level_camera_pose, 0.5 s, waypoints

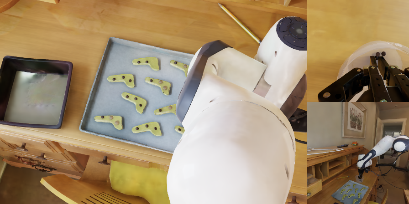R 229 828 303, 3 100 0, -100 3 5, 6. Camera 843, 0 93 36, 100 0 0
R557707326503600500400503505006

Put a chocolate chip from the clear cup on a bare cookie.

R557693326503600500400503505000
